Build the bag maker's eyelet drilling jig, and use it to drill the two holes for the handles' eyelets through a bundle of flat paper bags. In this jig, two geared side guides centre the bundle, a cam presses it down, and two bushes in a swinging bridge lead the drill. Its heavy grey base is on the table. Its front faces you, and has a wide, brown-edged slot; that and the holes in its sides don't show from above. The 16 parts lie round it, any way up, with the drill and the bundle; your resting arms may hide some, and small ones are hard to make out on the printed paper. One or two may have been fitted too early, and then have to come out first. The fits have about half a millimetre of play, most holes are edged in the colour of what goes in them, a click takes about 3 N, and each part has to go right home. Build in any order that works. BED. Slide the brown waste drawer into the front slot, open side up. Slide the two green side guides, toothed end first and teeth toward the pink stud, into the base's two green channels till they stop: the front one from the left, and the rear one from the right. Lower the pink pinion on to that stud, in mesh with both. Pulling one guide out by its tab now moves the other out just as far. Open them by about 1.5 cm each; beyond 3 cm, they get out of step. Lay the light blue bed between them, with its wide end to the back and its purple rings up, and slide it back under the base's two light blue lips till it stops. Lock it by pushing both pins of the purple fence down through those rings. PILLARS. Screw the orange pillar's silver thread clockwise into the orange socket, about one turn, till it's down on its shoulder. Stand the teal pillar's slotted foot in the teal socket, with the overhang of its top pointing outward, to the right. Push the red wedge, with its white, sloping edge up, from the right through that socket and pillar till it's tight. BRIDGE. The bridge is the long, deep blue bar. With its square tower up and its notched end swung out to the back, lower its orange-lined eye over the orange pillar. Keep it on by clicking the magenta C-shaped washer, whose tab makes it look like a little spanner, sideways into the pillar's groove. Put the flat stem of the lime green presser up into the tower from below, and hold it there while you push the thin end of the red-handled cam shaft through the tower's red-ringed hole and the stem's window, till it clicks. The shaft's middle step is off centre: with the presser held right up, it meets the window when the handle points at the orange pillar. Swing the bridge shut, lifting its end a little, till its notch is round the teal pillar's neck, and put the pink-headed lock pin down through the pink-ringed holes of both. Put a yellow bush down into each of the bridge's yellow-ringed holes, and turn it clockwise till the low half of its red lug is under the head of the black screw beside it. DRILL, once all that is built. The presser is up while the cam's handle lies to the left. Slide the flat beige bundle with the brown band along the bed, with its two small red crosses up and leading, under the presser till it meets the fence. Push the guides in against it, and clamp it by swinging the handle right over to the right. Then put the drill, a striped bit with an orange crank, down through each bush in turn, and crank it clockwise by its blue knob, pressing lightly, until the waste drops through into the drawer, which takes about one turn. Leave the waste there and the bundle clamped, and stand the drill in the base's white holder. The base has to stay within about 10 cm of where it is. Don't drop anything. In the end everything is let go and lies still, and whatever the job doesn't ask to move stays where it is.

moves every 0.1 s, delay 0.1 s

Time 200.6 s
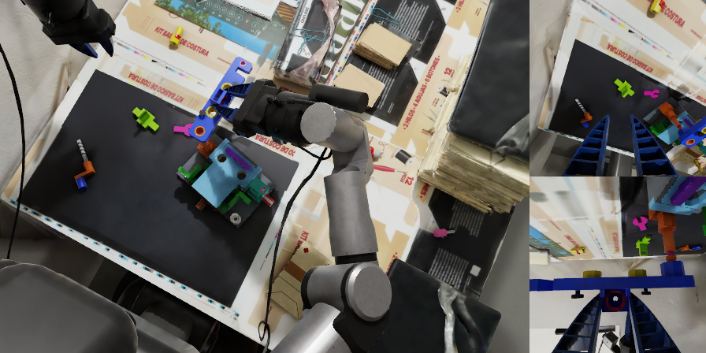C578 R480700337428556542450501414032e534658241 L424688353506600494600494507027e381617307

R500506499
R500505499
R501504499
R501503500
R501503500
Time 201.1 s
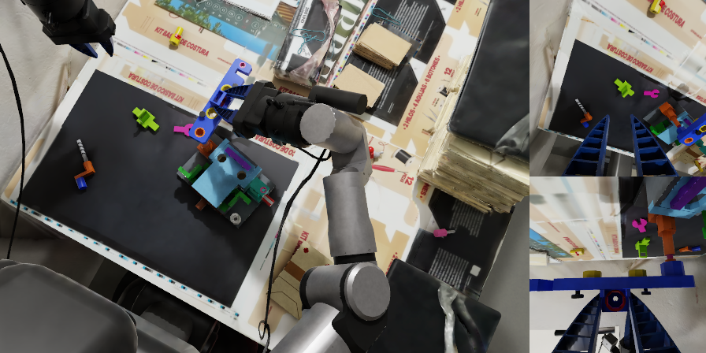C578 R480702337428556542450501413032e534659241 L424688353506600494600494507027e381617307

R501502500
hold
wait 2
R500508500
R500514500
R500517499
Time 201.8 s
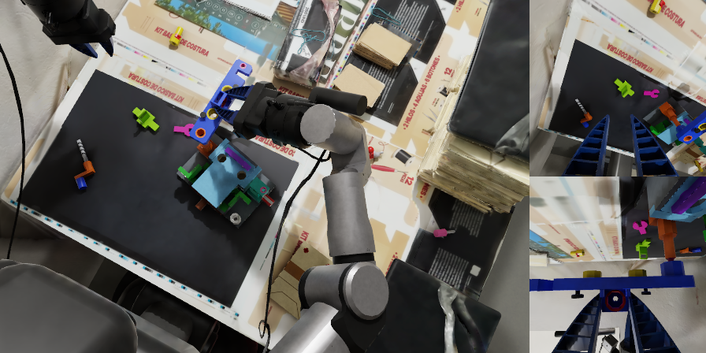C578 R480704337428556542450501413032e533660241 L424688353506600494600494507027e381617307

R500515499
R500512500
R500509500
R500508500
R500508499
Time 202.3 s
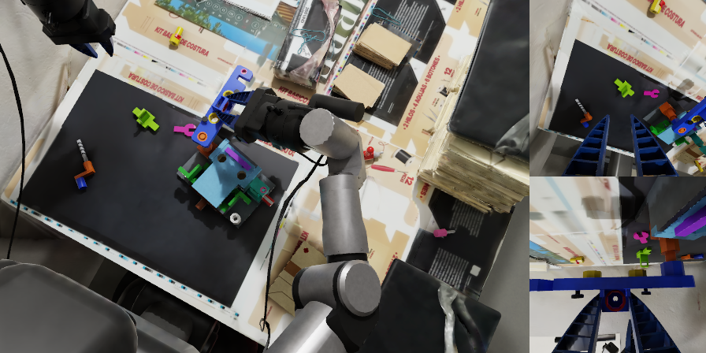C578 R480710337428556542450501414032e531662241 L424688353506600494600494507027e381617307

R500508499
R500506500
R500505500
R500503500
hold
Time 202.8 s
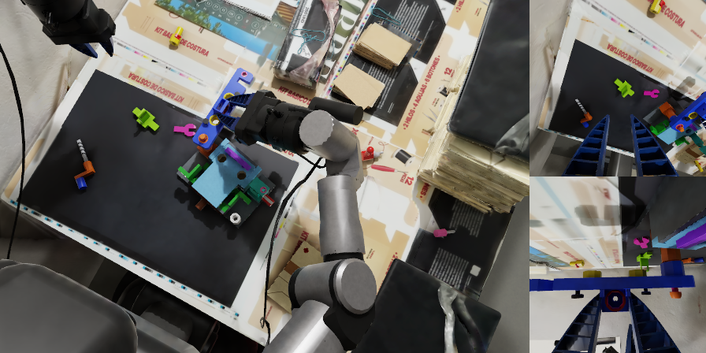C578 R480713337428556542450500414032e530663242 L424688353506600494600494507027e381617307

hold
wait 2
R498500500500498500490
R496500501500495500490
R495500502500493500490
R496500502499493500490
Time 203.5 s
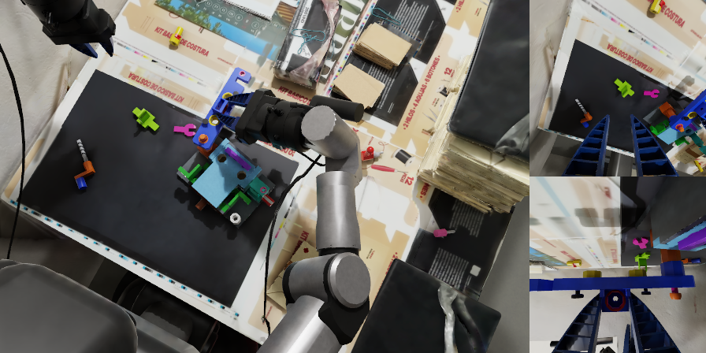C578 R479713337426555539453501412032e527662244 L424688353506600494600494507027e381617307

R498500501499497500490
hold
hold
hold
hold
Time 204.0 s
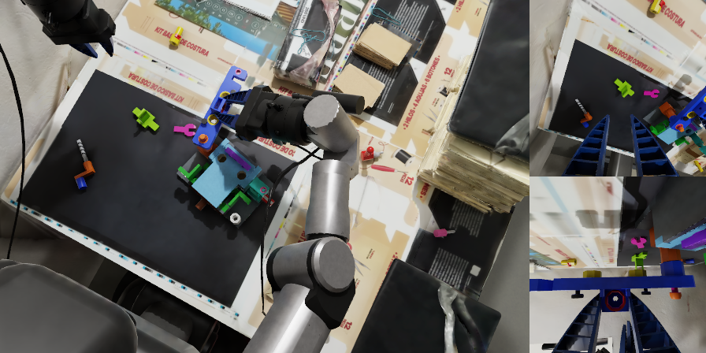C578 R479713338425555536457500410032e522659249 L424688353506600494600494507027e381617307

R500500500500500500515 L505507496500492501500
R500500500500500500515 L510514493500485501500
R507495496500500500512 L511517490500483502500
R514490493 L510518490499483502500
R522489484501499497500 L509516491499485502500
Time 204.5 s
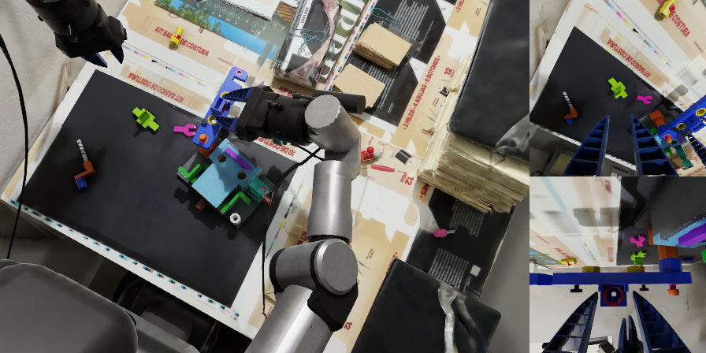C578 R480711337424555536457500410046e524659247 L428693350506600496596496528027e381618307

R523490476503498495500 L508514492499487502500
R523492474504498494500 L507512494500489501500
R521495471504498493500 L507512494500489501500
R519495469504497492500 L506512493500489501500
R519497466504497492500 L507512493500489501500
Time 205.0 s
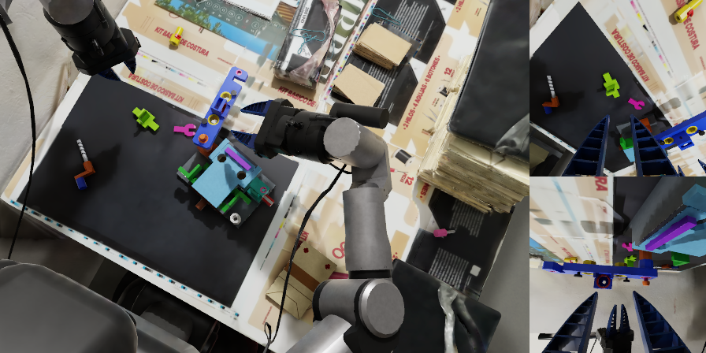C578 R490706325429560536460508409046e540660234 L433699347505600496587497549027e382619308

R511499479503498495500 L503507496499493501500
R512498479503498495500 L504507496499493501500
R514495474504497493500 L505510495500490501500
R520496468505498492500e518497466 L507513493500489502500
R512498480503499495500e509501478 L503508496500494501500
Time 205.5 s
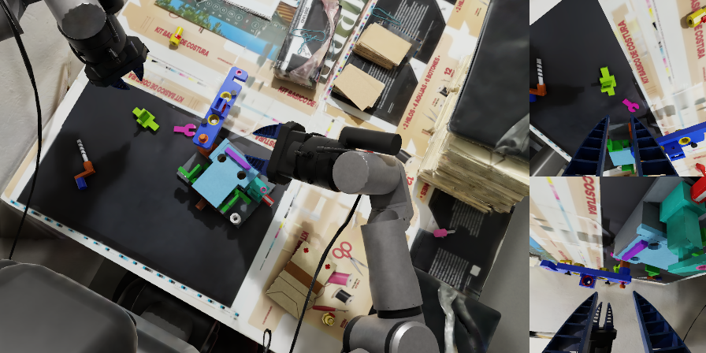C578 R497705311434566537467518407046e550657220 L436703344504600497577499564027e384619308

R511497480503498495500 L504507496500494501500e501507502
R514495474504497493500 L505509495500489501500e501508502
R520495468504497491500 L508512492499488501500
R512498480503498495500 L505508495500494500500
R512497481503497495500 L504508496500494501500
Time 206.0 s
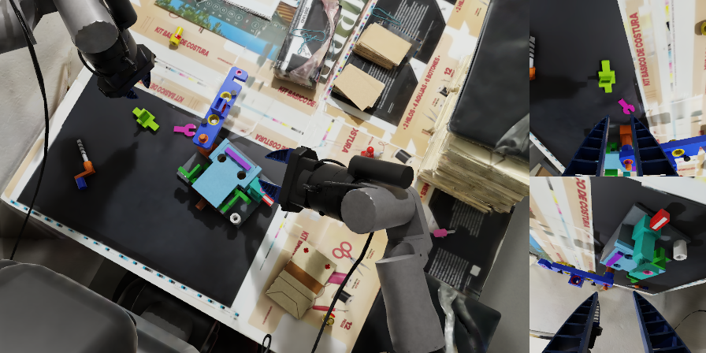C578 R504704298440571537473526407046e556654206 L439708342503600497566500575027e385622309

R515496474503496493500 L505509495500490501500
R519495468504496491500 L508512494500488501500
R511497480503498494500 L504508496500493501500
R512498480502498495500 L504508496500494501500
R515496473503497493500 L505510495500490501500
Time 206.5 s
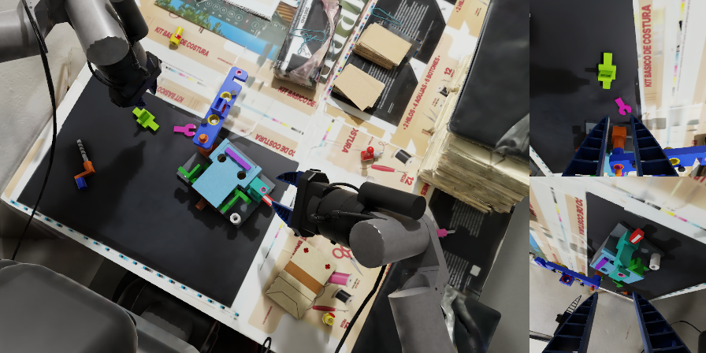C578 R510702287446575538482533407046e559647195 L442712340503600498553500585027e387623309

R519496468503496491500 L507512493500489501500
R511498480502497494500e500489479 L503508496500493501500
R512498480502498495500e499487479 L504508496500493500500e501508502
R514496473503497493500 L506510495500490500500e502509502
R519496469502496491500 L508511492499490501500
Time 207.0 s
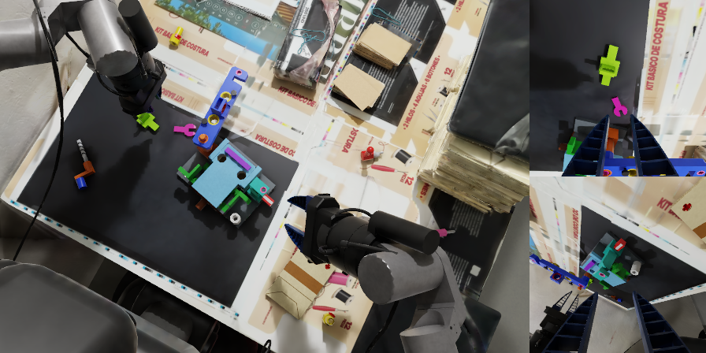C578 R516701274452579538491539408046e559639183 L445716338502600499538500592027e389625310

R512498479501497494500 L505507495500493501500
R506500492 L506511495500490501500
L508515493500486501500
L506513494500490501500
L503511496500495501500
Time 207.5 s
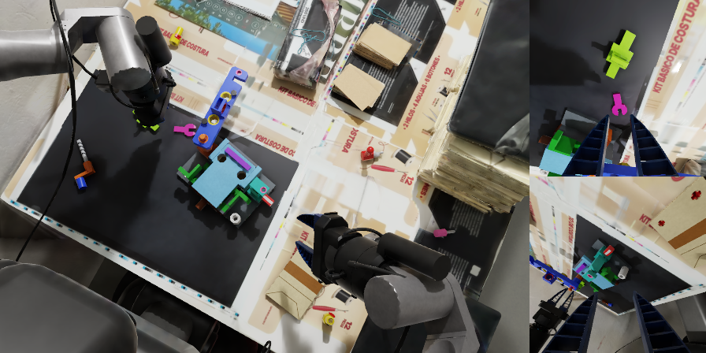C578 R520700267456582538496540408046e558631176 L449721334501600499520501598027e393627310

L502512498500496500500
L502512498500496500500e500511501
L500509499500496501500e499510501
L502508497500497500500
L502507498500497500500
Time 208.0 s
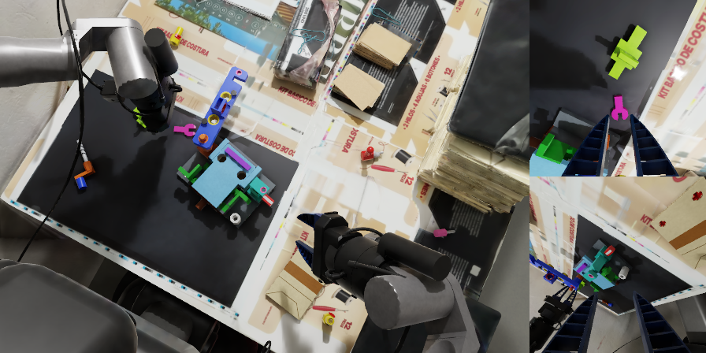C578 R520700267456582538496540409046e558631176 L450726333501600499512501599027e394631311

L501507498500497500500
L501508499
L500506499500498500500
L500503499
hold
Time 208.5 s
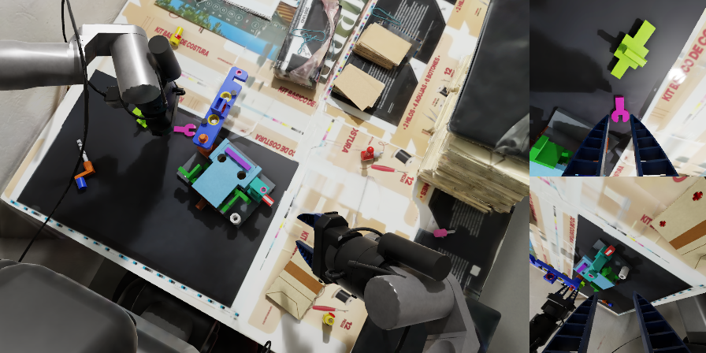C578 R520700267457582538496541409046e558630176 L451729333501600499508501600027e395633311

hold
hold
L499510500
L499518500
L498520499
L499512499
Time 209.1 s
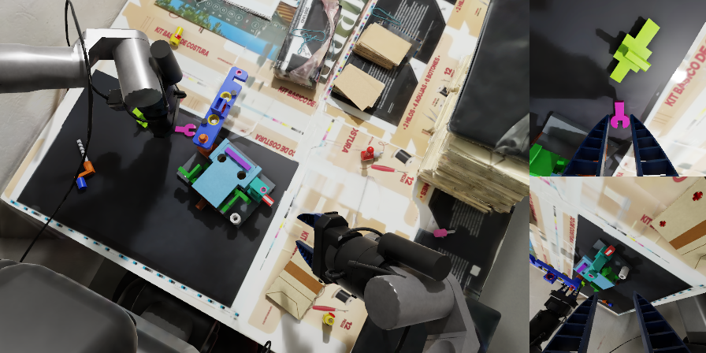C578 R520700267457582538496541409046e558630176 L451734333501600499508500600027e396635311

L499509500
L500509500
L500510500
L500509500
L500508500
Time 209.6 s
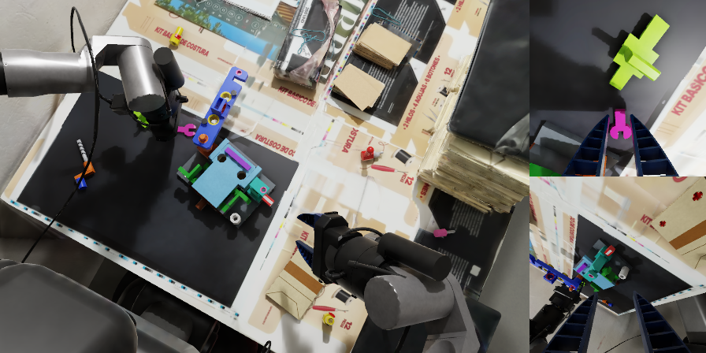C578 R520700267457582538496541409046e558630176 L451739332501600499508501600027e397638311

L499506500
L500505500e499508500
L500506500e499509500
L501504499500499500474
L501501500500500500474
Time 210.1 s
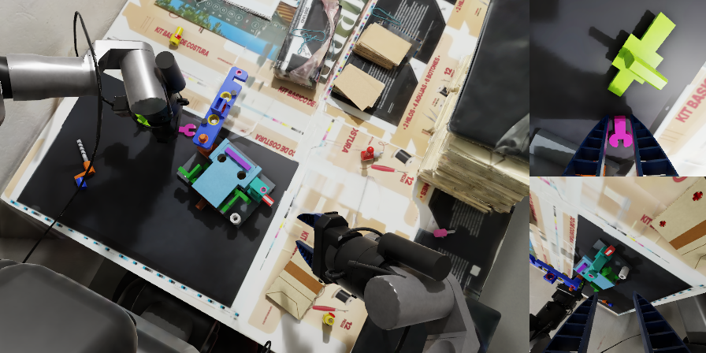C578 R520700267457582538496541409046e558630176 L451742332501600500508500600021e397640311

L501500500500500500485
L501500500500500500488
L500500500500500500488
L500500499500500500488
L500500500
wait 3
L500490500
L500480500
L503463496500502499490
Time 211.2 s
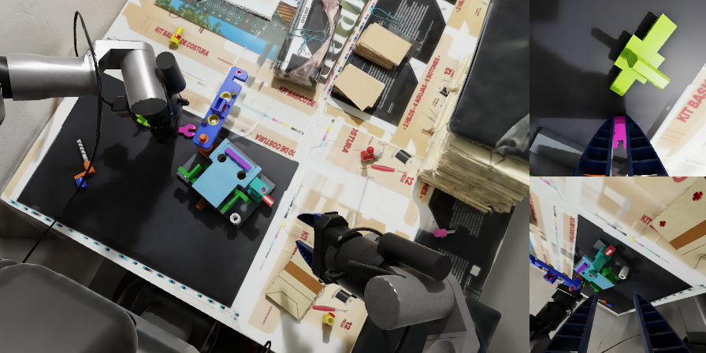C578 R520700267457582538496541409046e558630176 L451740332500600499508501600013e397639311

L504452491500503500490
L507446486501505500490
L508446482502507500490
L508467486501506500490
L508488492501503499490e501498500
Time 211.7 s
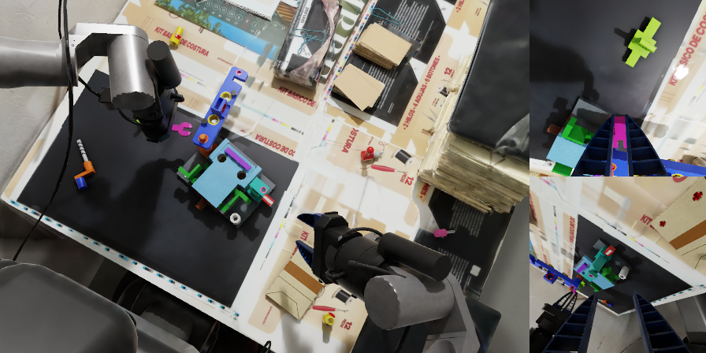C578 R520700267457582538496541409046e558630176 L453718325500600500516500599013e393627310

L505499494500502500490e502504501
L506500494
L506499495500502500490
L505499495
L505499495
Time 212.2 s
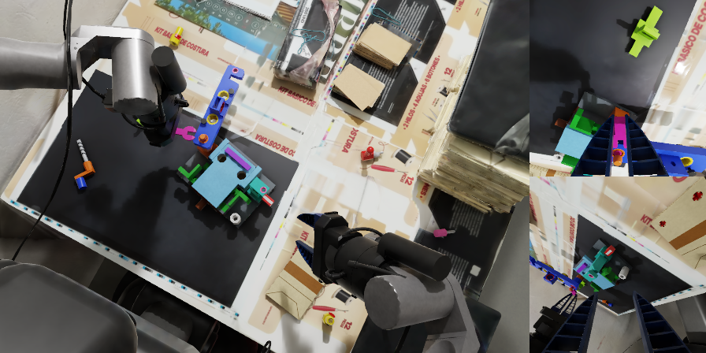C578 R520700267457582538496541409046e558630176 L456716322500600500519500598013e395627310

L504500497
L502500499
hold
hold
hold
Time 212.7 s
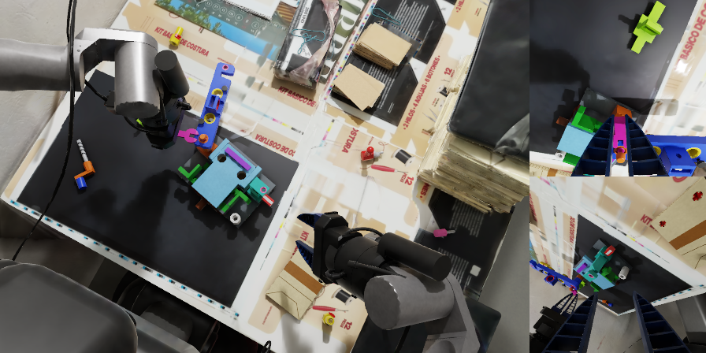C578 R520700267457582538496541409046e558630176 L457716321500600500520500598013e395627310

L502500500
L503500499500501500490
L504500499
L503500499
L503500499
L503500499
L505500499
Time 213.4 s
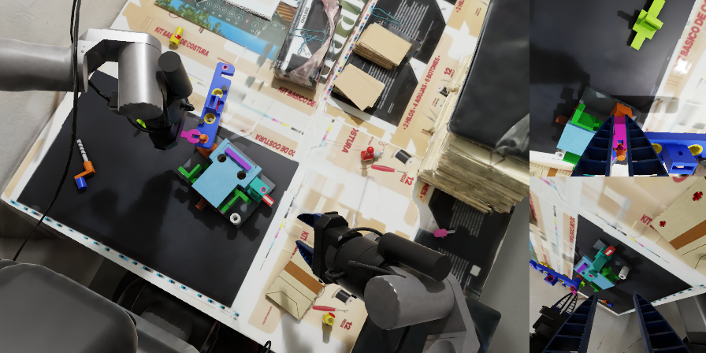C578 R520700267457582538496541409046e558630176 L458716321500600500520500598013e397627310

L506500499
L507500498
L506500498
L507500498
L507500498
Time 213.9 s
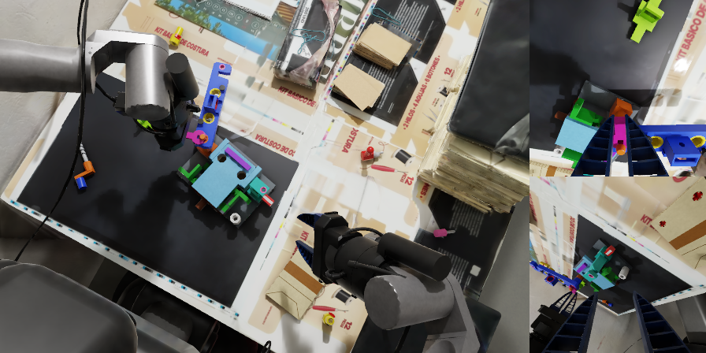C578 R520700267457582538496541409046e558630176 L461716320500600500520500598013e399628310

L505500499
L504500499
L503500499
L503500499
hold
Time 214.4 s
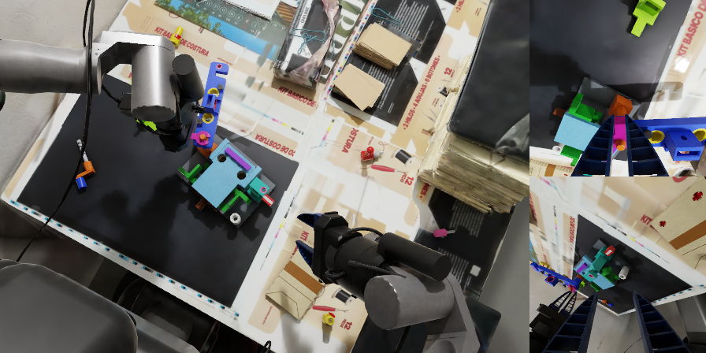C578 R520700267457582538496541409046e558630176 L463716320500600500520500598013e401628310

hold
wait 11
L502500500500500500516
L502500500500500500516
L501500500500500499514
hold
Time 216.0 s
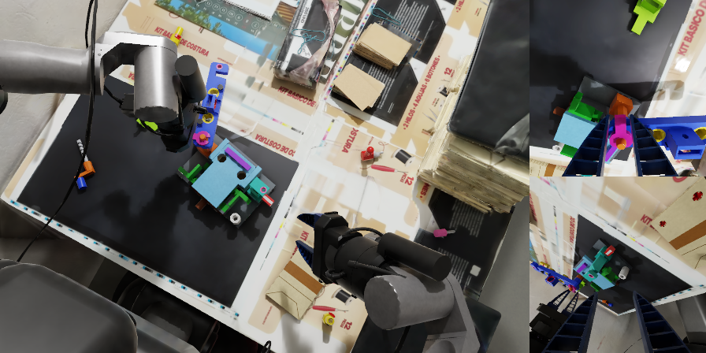C578 R520700267457582538496541409046e558630176 L464716320500600500521500598027e402628310

L498499501
hold
hold
L500490500
L500481500
L489483509499505498500
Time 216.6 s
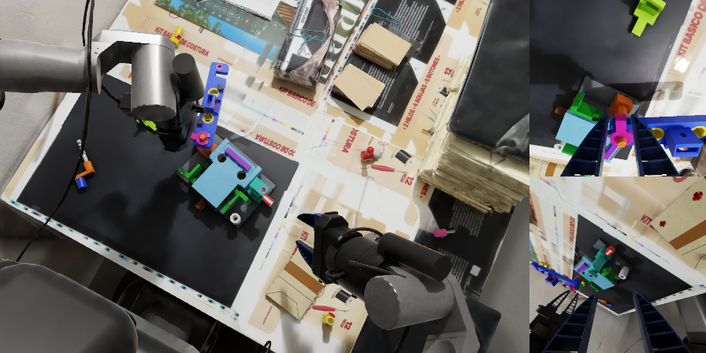C578 R520700267457582538496541409046e558630176 L463714320500600500520500598029e400627310

L476491516498509497500
L474497517497507497500
L476503515497507497500
L473509517497508496500
L469512519497508496500
